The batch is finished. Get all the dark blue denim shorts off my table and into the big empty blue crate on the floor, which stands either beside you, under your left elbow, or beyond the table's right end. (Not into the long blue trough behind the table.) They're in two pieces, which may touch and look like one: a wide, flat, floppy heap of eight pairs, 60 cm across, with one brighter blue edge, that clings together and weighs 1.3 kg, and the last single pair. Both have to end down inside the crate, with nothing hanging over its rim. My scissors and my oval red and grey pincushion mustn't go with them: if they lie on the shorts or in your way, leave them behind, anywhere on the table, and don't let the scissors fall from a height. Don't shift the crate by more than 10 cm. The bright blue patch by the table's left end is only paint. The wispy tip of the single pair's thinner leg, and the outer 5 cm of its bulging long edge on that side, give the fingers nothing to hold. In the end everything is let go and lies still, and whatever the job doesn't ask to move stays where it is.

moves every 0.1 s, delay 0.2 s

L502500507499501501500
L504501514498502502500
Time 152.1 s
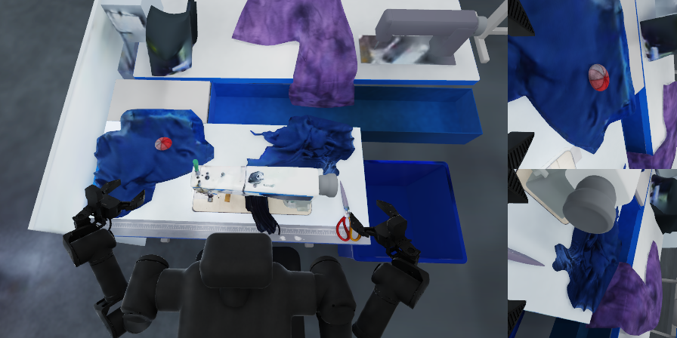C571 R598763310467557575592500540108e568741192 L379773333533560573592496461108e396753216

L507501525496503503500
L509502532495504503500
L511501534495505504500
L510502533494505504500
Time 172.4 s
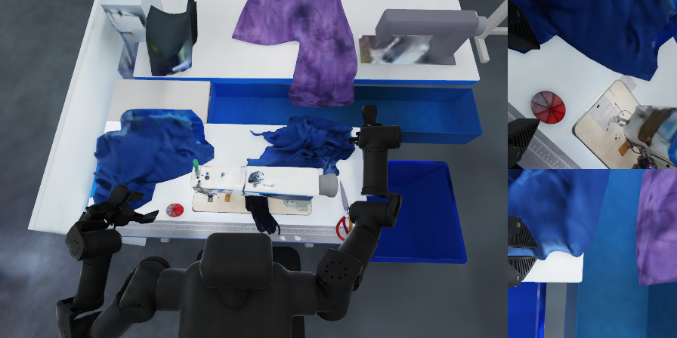C571 R611795388499594534600501500009e589718292 L398770311535586536571500429084e376734209

R500500500500500500492
R503494499
R506489498501499499492
R513477498502497498492
R516470496503496498492
R522463494504495496492
R522461494504495496492
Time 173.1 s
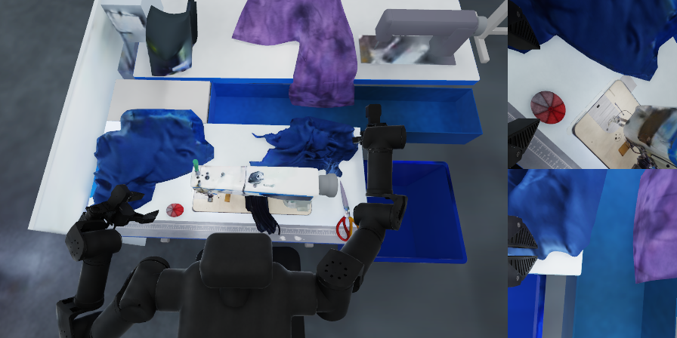C571 R616787387500593536600499503009e593717290 L398770311535586536571500429084e376734209

R514477496502497498492
R505493499
R498500501
R498500501
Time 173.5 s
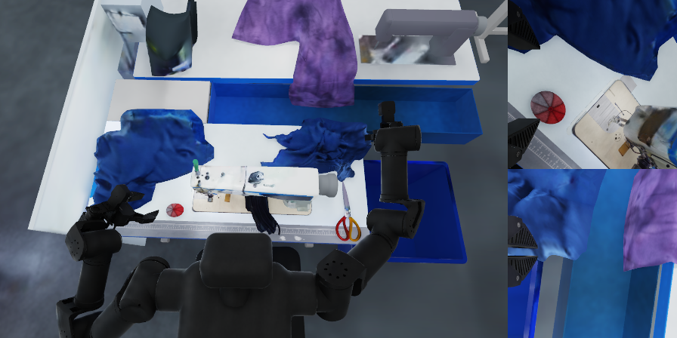C571 R622777385501592539600495508009e599714285 L398770311535586536571500429084e376734209

R498500501
R498500501
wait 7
R501492501501498500492
R503484503503496500492
R509467506507491499492
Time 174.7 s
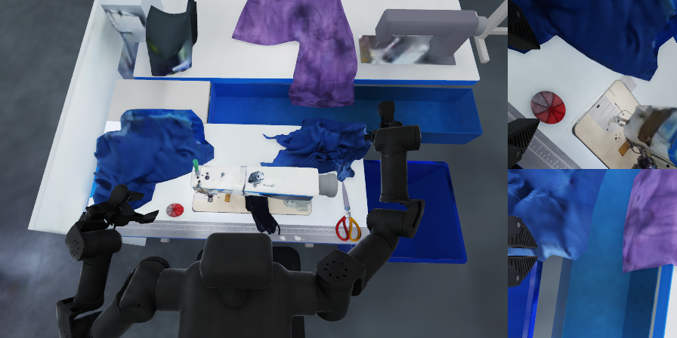C571 R621777385500592539600496509009e600713285 L398770311535586536571500429084e376734209

R512455507509488499492
R526452502508489497492
R533455499507491496492
R530470497504496496492
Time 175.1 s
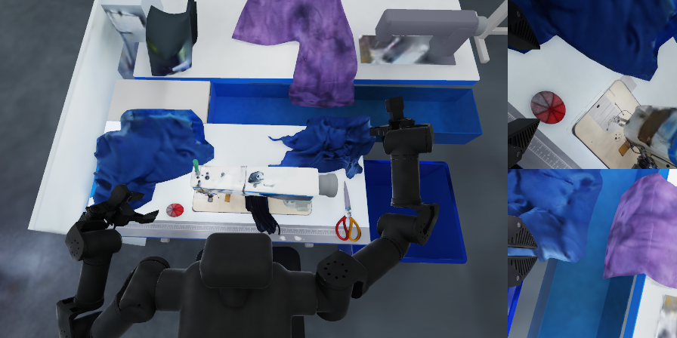C571 R623763387493588547597496522009e606708280 L398770311535586536571500429084e376734209

R521485496502499497492
R515493497
R516493496500500498492
R516493496
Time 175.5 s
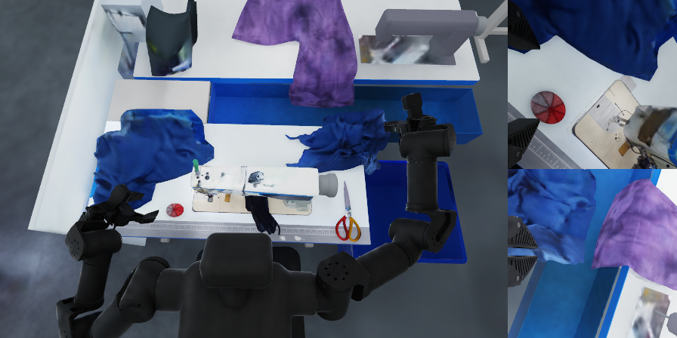C571 R632753387493585552595491528009e611702276 L398770311535586536571500429084e376734209

R516492496501500497492
R517493496501501497492
R517494495
R516494496500500498492
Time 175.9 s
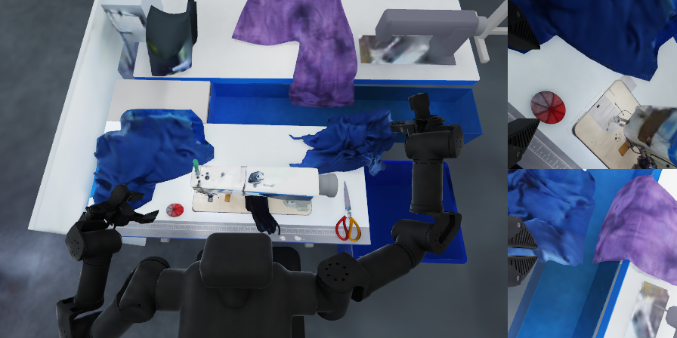C571 R638750385495585552595488528009e612700275 L398770311535586536571500429084e376734209

R517493496500500497492
R516494495500501497492
R516495493500501497492
R517495492500501497492
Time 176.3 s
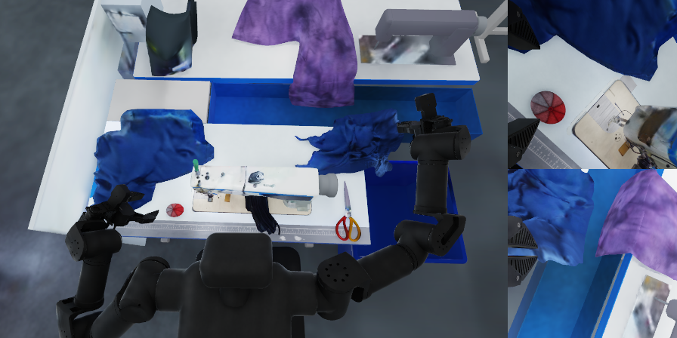C571 R643749384497585552595486529009e613699274 L398770311535586536571500429084e376734209

R517496492500501497492
R516497493499501497492
R516497492499502497492
R516496493500502497492
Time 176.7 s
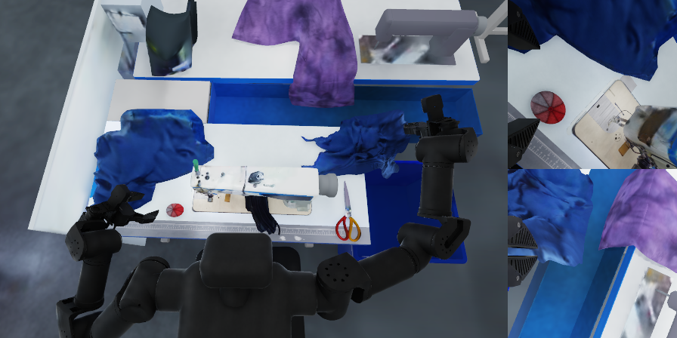C571 R649747381500586551594483528009e614698272 L398770311535586536571500429084e376734209

R513496494
R511498494500501497492
R513499491499501497492
R514499490499501497492
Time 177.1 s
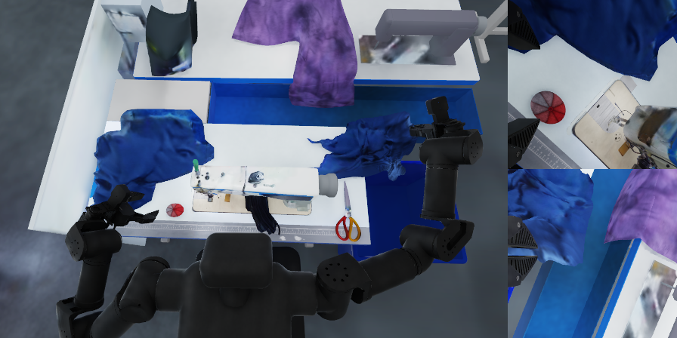C571 R653746379503586551594480527009e615697270 L398770311535586536571500429084e376734209

R515499490499502496492
R514499490499502496492
R513498490499502497492
R514499490499502497492
